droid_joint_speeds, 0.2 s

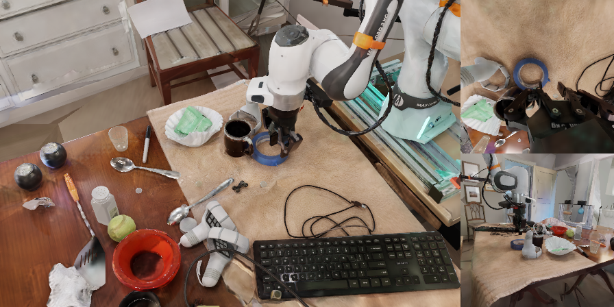R joints -1 1 -3 -155 -1 156 -9, 410 -26 78, 0 0 -100, -9 100 0, 46. Camera 875 627 966, -29 -59 -75, -90 44 0

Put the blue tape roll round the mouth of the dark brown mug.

[-0.02, -0.04, -0.02, -0.09, -0.01, 0.05, -0.54, 0.48]
